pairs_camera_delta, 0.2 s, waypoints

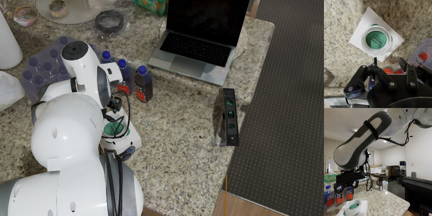R -194 -2 1067, 7 42 91, -92 -32 22, 64. Camera 1034, 0 -56 -83

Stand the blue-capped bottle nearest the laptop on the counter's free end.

position x=+27 y=-43 z=+13 rotation rx=-3.0 ry=-0.9 rz=+0.6 grip=-1
